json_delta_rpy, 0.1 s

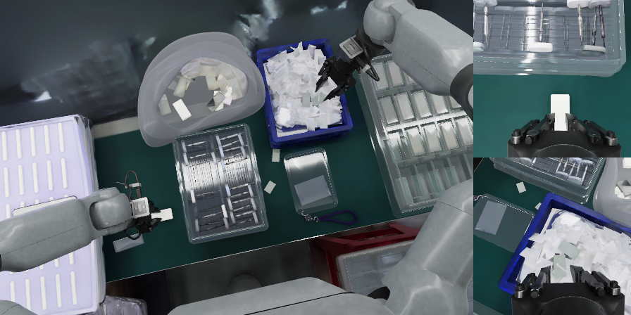R 505 -310 141, -15 30 -94, 90 43 -1, 33. L 293 190 15, -1 -25 -97, -100 0 1, 18. Camera 171 -5 1231, 19 -4 -98, -21 -98 0

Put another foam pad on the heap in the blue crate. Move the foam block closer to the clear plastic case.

{"right": {"grip": 0.38}, "left": {"grip": 0.05}}
